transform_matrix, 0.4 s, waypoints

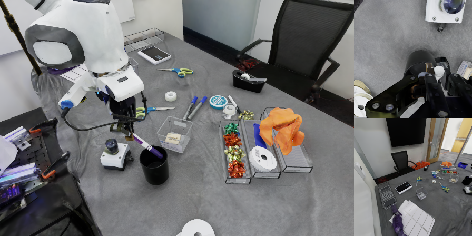R 380 -294 182, 1 -3 -100, 68 73 -2, 14. Camera 265 -721 617, 40 62 -68, 82 -58 -5
matrix: -0.732 0.681 0.005 0.380 0.681 0.732 -0.031 -0.294 -0.025 -0.020 -0.999 0.182; gripper: 0.014

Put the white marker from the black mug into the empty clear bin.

matrix: -0.831 0.556 0.010 0.413 0.556 0.831 -0.010 -0.125 -0.014 -0.003 -1.000 0.212; gripper: 0.000
